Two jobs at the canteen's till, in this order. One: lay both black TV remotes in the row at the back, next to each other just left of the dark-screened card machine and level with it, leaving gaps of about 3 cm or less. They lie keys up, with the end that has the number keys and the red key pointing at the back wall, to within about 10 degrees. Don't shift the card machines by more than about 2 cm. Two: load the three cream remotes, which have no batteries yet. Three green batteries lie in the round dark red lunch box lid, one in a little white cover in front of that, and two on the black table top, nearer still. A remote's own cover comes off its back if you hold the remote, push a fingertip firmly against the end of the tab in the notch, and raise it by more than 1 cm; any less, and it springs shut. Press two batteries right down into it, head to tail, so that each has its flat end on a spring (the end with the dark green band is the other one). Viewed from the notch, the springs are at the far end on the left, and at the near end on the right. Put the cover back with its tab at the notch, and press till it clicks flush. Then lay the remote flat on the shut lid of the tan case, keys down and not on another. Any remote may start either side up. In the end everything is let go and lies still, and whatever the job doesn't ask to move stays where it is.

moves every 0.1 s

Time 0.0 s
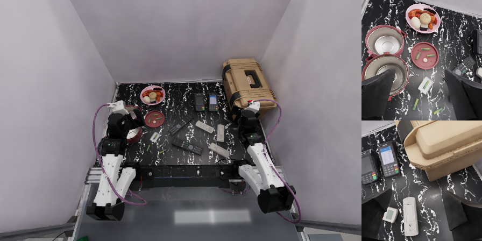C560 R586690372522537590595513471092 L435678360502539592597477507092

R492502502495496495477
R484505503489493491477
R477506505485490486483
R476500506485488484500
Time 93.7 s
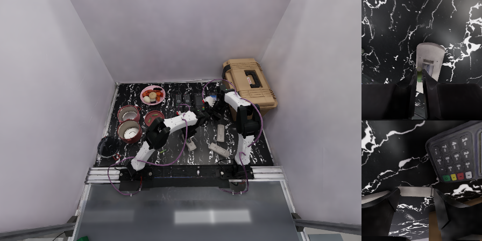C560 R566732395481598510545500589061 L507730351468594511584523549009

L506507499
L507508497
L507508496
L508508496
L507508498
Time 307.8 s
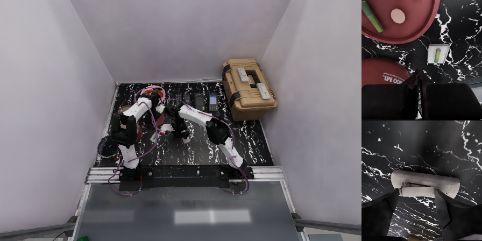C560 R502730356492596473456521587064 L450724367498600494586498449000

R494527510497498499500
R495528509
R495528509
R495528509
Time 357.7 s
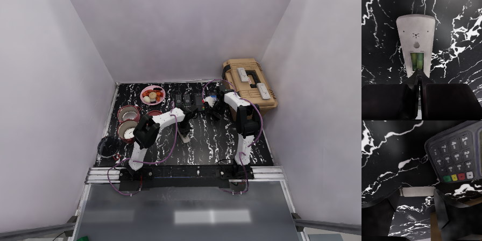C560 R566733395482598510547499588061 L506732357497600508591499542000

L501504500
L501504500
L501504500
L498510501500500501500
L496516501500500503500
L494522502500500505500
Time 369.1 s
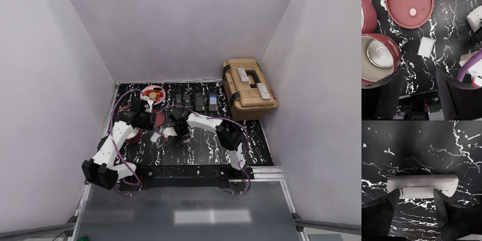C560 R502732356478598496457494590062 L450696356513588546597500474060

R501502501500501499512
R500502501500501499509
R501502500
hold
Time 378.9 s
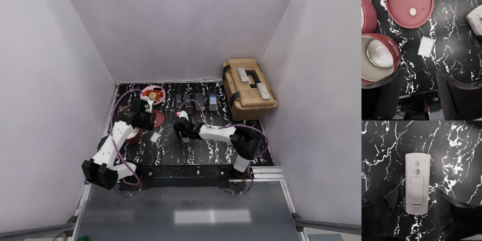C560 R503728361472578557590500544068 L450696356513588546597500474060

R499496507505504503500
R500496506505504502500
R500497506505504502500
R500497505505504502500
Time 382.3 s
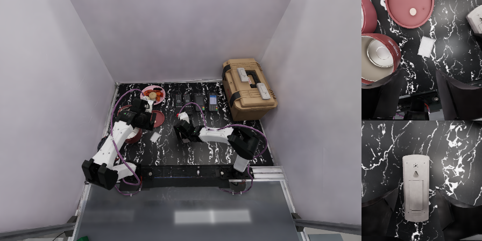C560 R503732361472574561591500541068 L450697356513588546597500474060

R497516502
R497512502
R497509502
R497509502
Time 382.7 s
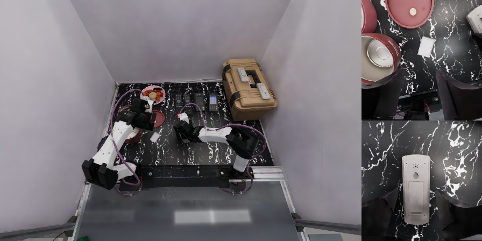C560 R502733362472574561591501541068 L450697356513588546597500474060

R498509501500500499460
R499506501500500499460
R499502501500500500460
R500501501500500500460
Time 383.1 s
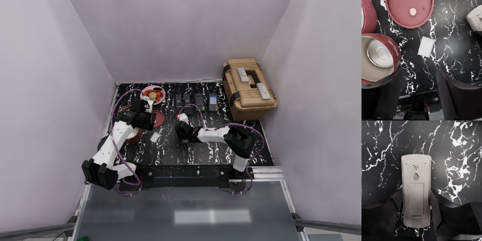C560 R502735362472574561591500541048 L450697356513588546597500474060

R500501501500500500460
R501501500500500500460
hold
hold
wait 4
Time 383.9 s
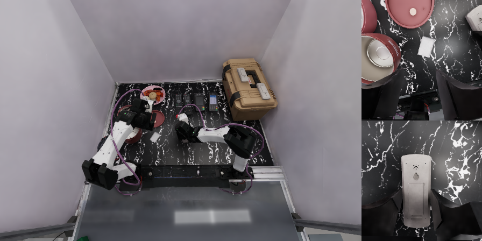C560 R502735362472574561591501541048 L450697356513588546597500474060

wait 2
R501490500
R501479500
R508458502499501499490
R515437504499503499490
R524422511500504501490
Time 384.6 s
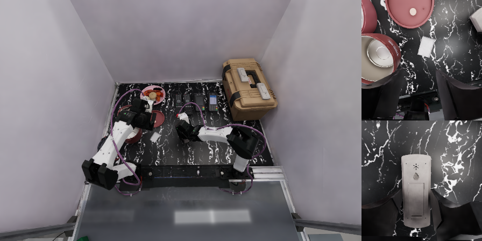C560 R504732361475577559591498541048 L450697356513588546597500474060

R519431514502504504490
R528437516502504502490
R538447514501504500490
R547444517500503499490
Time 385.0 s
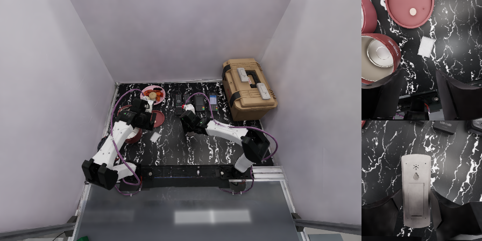C560 R513716366478576561594499534048 L450697356513588546597500474060

R554437523502504501490
R555433525503503502490
R549442520503501502490
R543452515502500501490
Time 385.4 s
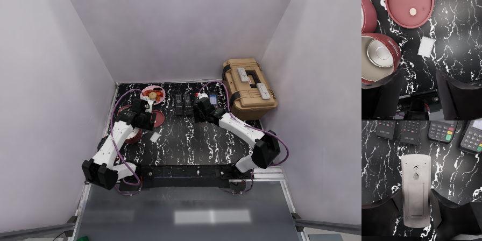C560 R529703375482575563596500526048 L450697356513588546597500474060

R538459511
R523466506501497500490
R524464508503498501490
R526461510504498502490
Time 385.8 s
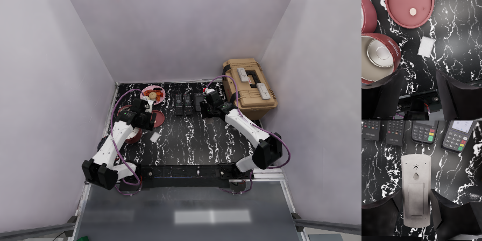C560 R539698378485577562597499524048 L450697356513588546597500474060

R534459514504499502490
R528461512505500502490
R527461511506499502490
R526462510505498502490
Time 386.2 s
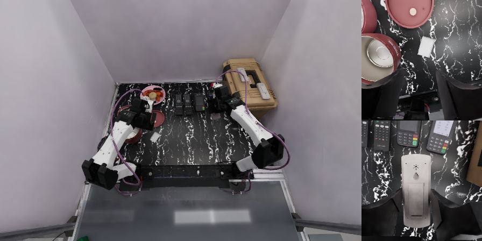C560 R550694383488578562598499520048 L450697356513588546597500474060

R533460513505499502490
R528462512506500502490
R527466512505499501490
R526471511503498501490
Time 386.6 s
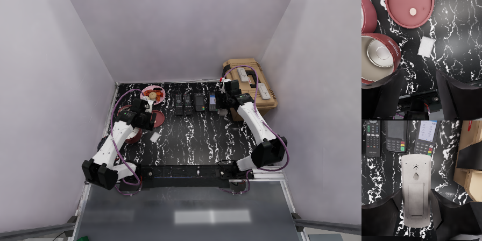C560 R560687387489577563598500517048 L450697356513588546597500474060

R532469514503498501490
R527473513504499501490
R527475512503498500490
R526475512503497501490
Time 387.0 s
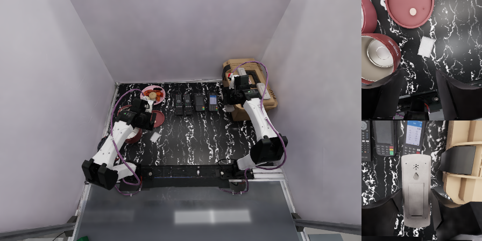C560 R570684391492576564599500514048 L450697356513588546597500474060

R532471516503498501490
R527474513504499501490
R527475511504499500490
R525476511504498500490
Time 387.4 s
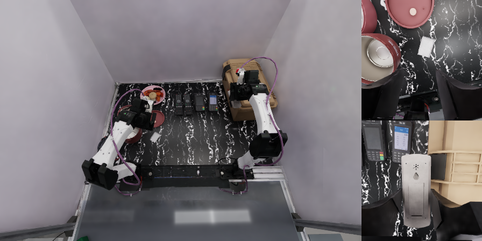C560 R581680396493577564599500511048 L450697356513588546597500474060

R532473515504498501490
R527475513504499500490
R528477512504499500490
R526479511503498500490
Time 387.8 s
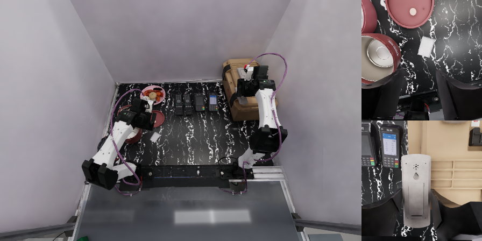C560 R591678401495576564600500508048 L450697356513588546597500474060

R532477515504498501490
R527479511504498500490
R527485510504499500490
R522489509504498500490
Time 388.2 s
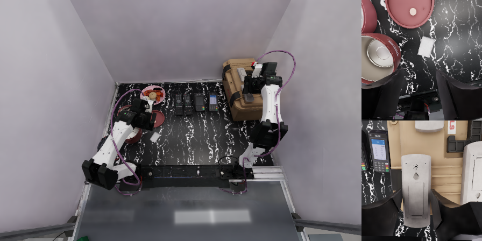C560 R601677406497577564600500505048 L450697356513588546597500474060

R523489512505498501490
R524489512505499500490
R516486509505498500490
R506481506506497499490
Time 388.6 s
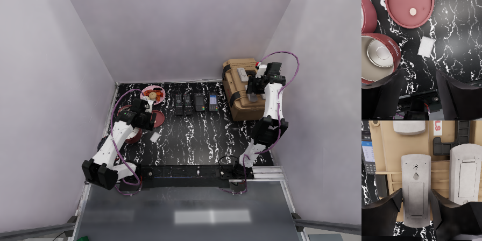C560 R608680408497578563600501503048 L450697356513588546597500474060

R498478504507496500490
R497477503507496500490
R497478503506497500490
R498484503506497499490
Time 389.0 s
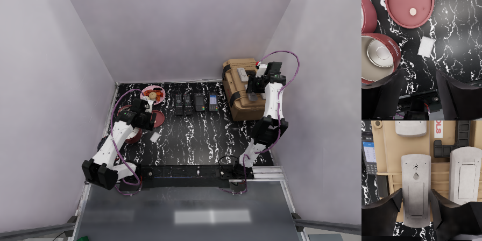C560 R608680409496577564600501504048 L450697356513588546597500474060

R499491502506498499490
R499499500504498500490
R499502499503499500490
R499499498504499499490
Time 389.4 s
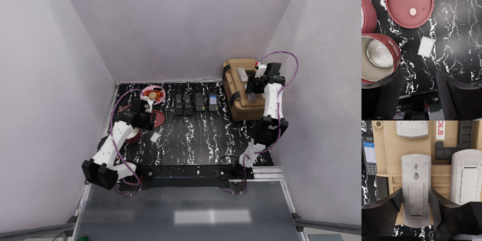C560 R608681410495576565600502506048 L450697356513588546597500474060

R500497499504499499490
R500500497504499499490
R500503497
R500504496
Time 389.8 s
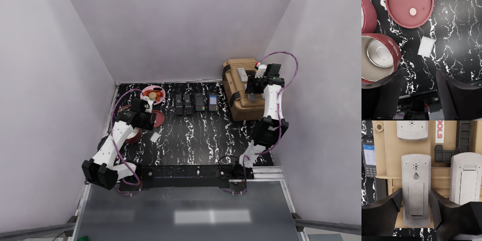C560 R608681410495574567600500507048 L450697356513588546597500474060

R500504496
R500504496
R500504495499500500514
R500504495499500500514
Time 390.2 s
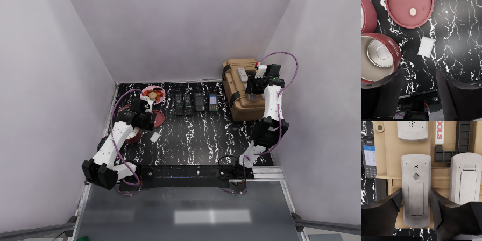C560 R608681410495573568600500507054 L450697356513588546597500474060

R500504495499500500513
R500501496
R500501496
R500501496
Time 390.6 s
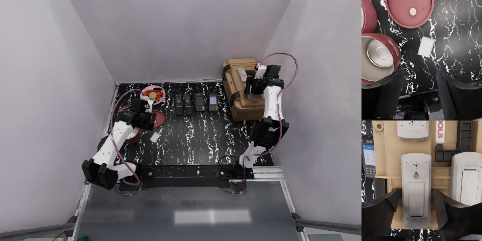C560 R608682410495573568600500507061 L450697356513588546597500474060

R500501496
R500501497
R500501498
R500501498
R500501498
R500501498
R500501498
R500501498
hold
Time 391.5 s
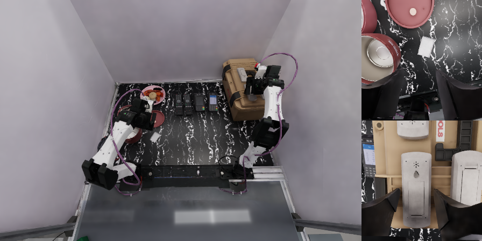C560 R608682410495573568600500507061 L450697356513588546597500474060

hold
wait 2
R500492499
R500484500
R500476500
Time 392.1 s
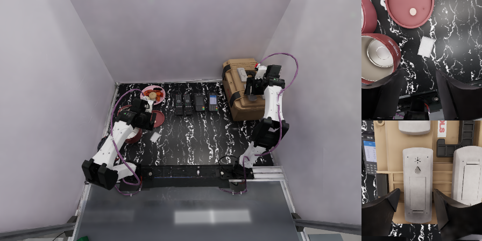C560 R607680407495575566600501507061 L450697356513588546597500474060

R502470505
R502472508
R503478508
R500480498
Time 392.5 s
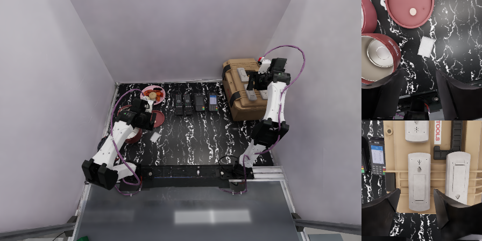C560 R607670407495573568600500507061 L450697356513588546597500474060

R498479488
R497485485
R497486487
R497485491504500499500
